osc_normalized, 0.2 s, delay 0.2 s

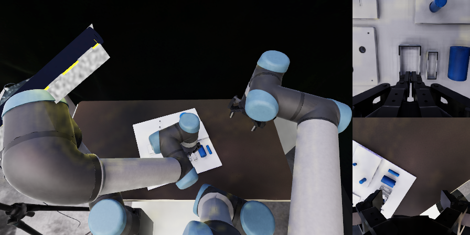R 329 -238 309, -1 3 -100, -65 -76 -1, 85. L 296 -31 71, 0 -1 -100, 32 -95 1, 3. Camera -87 9 934, 57 2 -82, 1 -100 -1

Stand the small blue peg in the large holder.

[0.000, 0.000, 0.000, 0.000, 0.000, 0.000, -1.00, -0.002, 0.004, -0.014, 0.000, 0.000, 0.000, 1.00]
